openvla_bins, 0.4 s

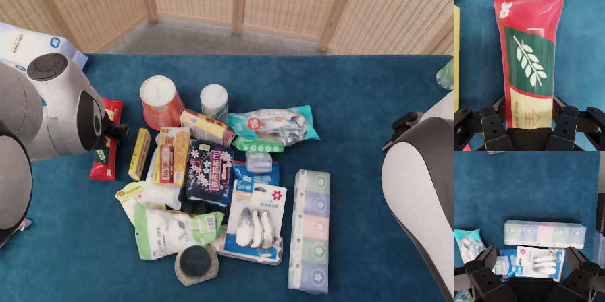R 267 41 553, -2 36 93, -8 93 -36, 85. L -309 -29 894, 0 36 93, -100 0 0, 44. Camera 844, 0 -35 -93

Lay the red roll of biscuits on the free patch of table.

128 128 128 128 128 128 255 123 123 106 128 128 128 132
